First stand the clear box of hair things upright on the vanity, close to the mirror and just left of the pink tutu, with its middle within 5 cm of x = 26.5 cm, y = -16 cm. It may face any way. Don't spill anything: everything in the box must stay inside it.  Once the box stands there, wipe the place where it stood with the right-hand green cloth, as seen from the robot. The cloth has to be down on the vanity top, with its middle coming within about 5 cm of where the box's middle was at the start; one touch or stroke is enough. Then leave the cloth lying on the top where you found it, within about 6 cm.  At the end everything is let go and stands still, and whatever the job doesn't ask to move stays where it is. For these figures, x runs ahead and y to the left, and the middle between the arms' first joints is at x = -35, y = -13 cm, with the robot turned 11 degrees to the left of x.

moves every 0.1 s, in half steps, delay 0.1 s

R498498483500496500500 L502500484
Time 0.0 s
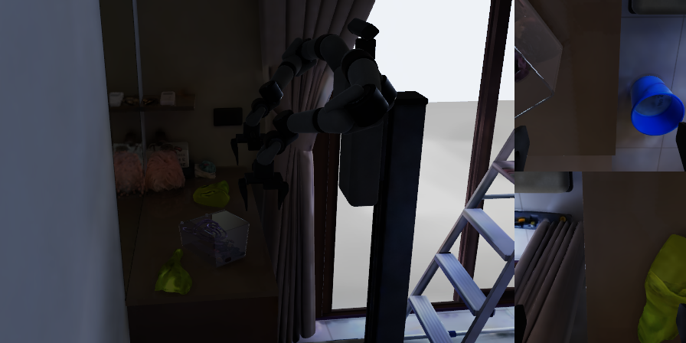C520 R494670730498600500401498489089e542584790 L502672639498600498599502512089e562584590

R495494457499490501500 L502498468
R493492435499486501491 L506498445
R491490423499482501491 L503498434
R491490429499484501495e452498461 L503500436e532460505
R492490428499484501493e452494458 L503498439e528462506
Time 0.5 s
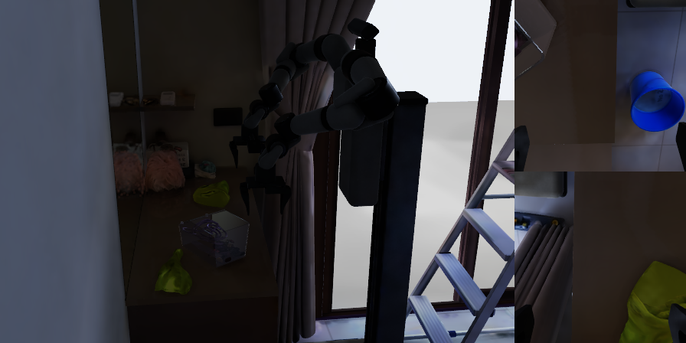C520 R492669719497600500402497481080e535587785 L504672629499600499599501511089e568579590

R485486423498482504493 L496490440
R485484415497480503500 L492488436497500506500
R489486419499482501493 L500494434
R489488419499482501493 L502496435
R489488419499482501500 L500494436
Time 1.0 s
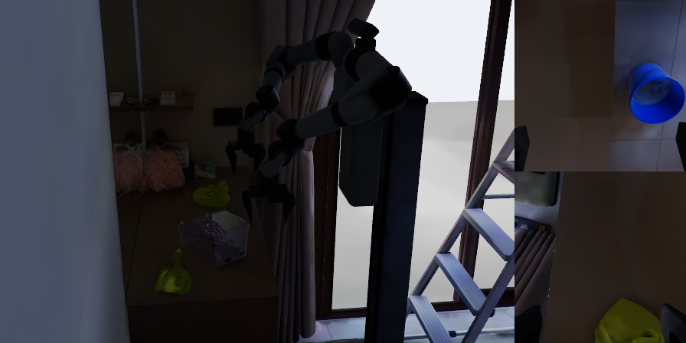C520 R488667702495600499405495468068e523588774 L505672616499600499599501511089e575573591

R492488419499482501493 L502496435
R492486416497480503494 L504498438
R492488416497480503500 L504498438
R494488418499480501493 L503496451
R494488418499480501493 L501496460
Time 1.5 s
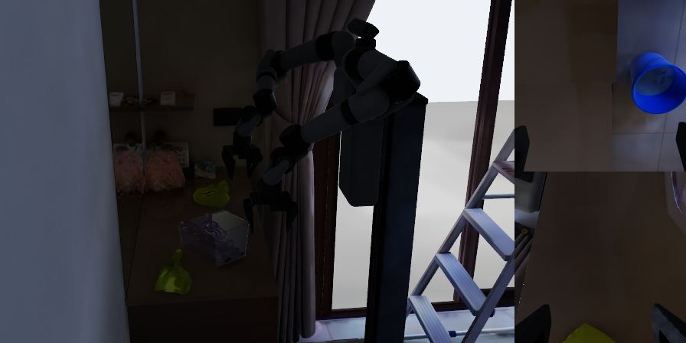C520 R485666684494600498410493456058e515590762 L506672601499600499599501511089e580570591

R494486415497478503495 L499496470
R497488445497486500500 L498496480
R500488453497488500494 L499496490
R497490453500488500494 L497498497
R499490446499486501500 L497498497
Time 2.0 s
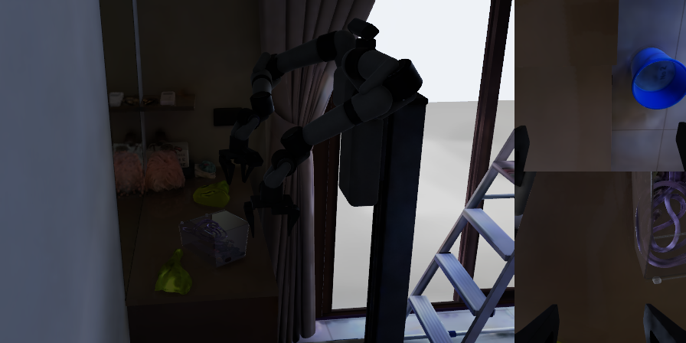C520 R482664671493600497416492447048e510591752 L506672597499600499599502512089e581569591

R501488449497488500500 L497498497
R501492463497490500500 L497496497
R502492476497492500500 L496496496
R503492477499494499500 L497498497
R501494477 L497498497
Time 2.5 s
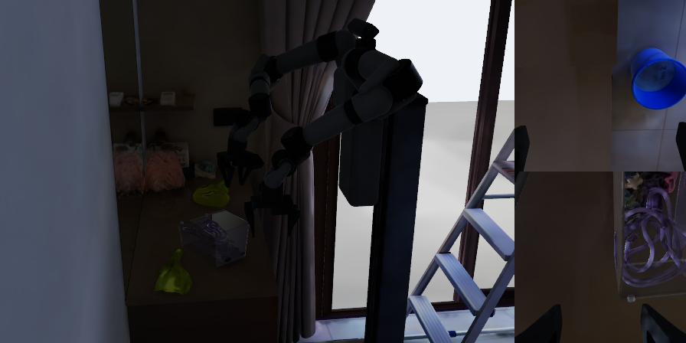C520 R481663663492600495419491442047e509592746 L506672597498600499599502511089e581569591

R503494477500494500500
R505492479499492501500
R503492480499492501500
R502494482499494499500
R502494482
